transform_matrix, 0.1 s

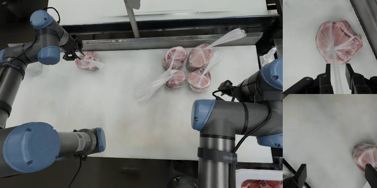R 443 -328 300, -1 0 -100, 28 96 -1, 87. L 459 434 172, 0 -1 -100, 99 -14 0, 26. Camera 230 -133 1004, 16 20 -97, 36 -92 -13
right matrix: -0.959 0.283 -0.007 0.443 0.283 0.959 -0.004 -0.328 0.006 -0.006 -1.000 0.300; gripper: 0.087
left matrix: 0.145 0.990 -0.001 0.459 0.989 -0.145 -0.006 0.434 -0.006 0.000 -1.000 0.172; gripper: 0.026

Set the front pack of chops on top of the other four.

right matrix: -0.959 0.283 -0.009 0.443 0.283 0.959 -0.005 -0.328 0.007 -0.007 -1.000 0.300; gripper: 0.088
left matrix: -0.014 1.000 0.001 0.456 1.000 0.014 -0.006 0.444 -0.006 0.001 -1.000 0.154
